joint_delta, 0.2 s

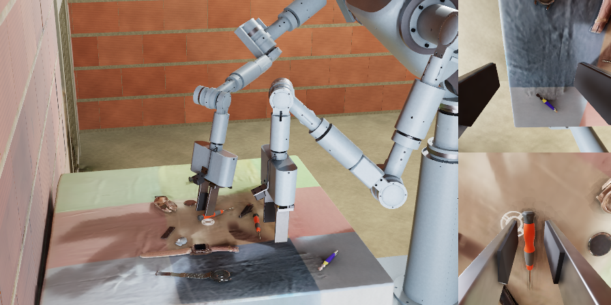R joints 16 111 26 -31 41 71 21, 568 85 31, 19 10 -98, 46 -89 0, 30. L joints -156 -89 102 -113 -7 131 -16, 457 412 136, 2 0 -100, 1 -100 0, 88. Camera 820 1725 865, -18 -91 -37, -98 19 0

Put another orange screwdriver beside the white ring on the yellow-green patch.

R494503500512498488494499 L497501499503499500501499
